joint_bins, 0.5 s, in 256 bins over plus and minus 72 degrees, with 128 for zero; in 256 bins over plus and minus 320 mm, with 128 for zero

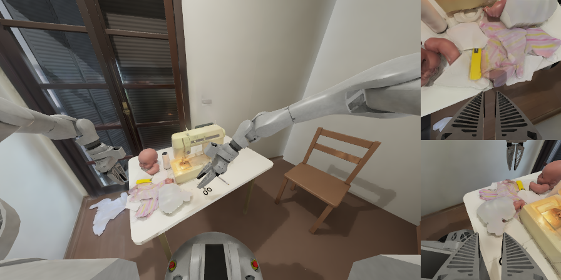R joints 45 -36 -134 -105 74 -9 33, 297 71 144, -8 64 -77, 99 12 0, 50. L joints -42 53 164 -48 -56 -20 -65, 368 515 75, 4 -21 -98, -98 -19 0, 23. Base. Camera -125 24 592, 89 -1 -46, -1 -100 0

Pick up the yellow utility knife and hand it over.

128 128 128 128 128 128 128 109 128 128 128 128 128 128 128 51 135 133 123
